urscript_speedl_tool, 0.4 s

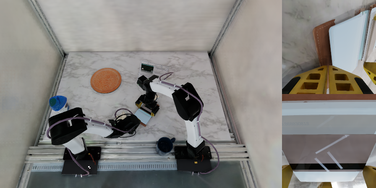R 36 926 422, -16 95 -25, 84 -1 -55, 85. L -11 942 354, 47 72 51, 49 -69 53, 0. Camera 954, 1 86 51, 100 -1 0

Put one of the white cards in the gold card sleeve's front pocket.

speedl(in_tool([-0.001, 0.001, 0.000, 0.01, -0.01, 0.00]), a=5) # right
rq_move(26) # right
speedl(in_tool([0.000, 0.000, 0.000, 0.00, 0.00, 0.00]), a=5) # left
rq_move(255) # left
